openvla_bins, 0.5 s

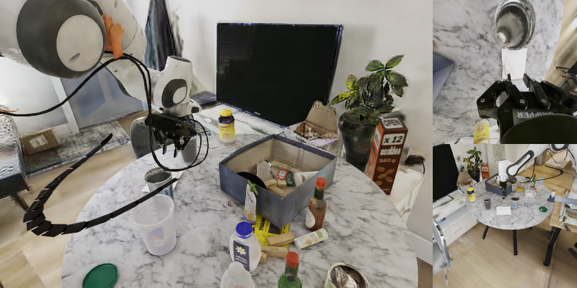R -171 31 931, -18 83 53, -96 -27 10, 40. Camera 604, -8 -87 -49

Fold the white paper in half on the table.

done
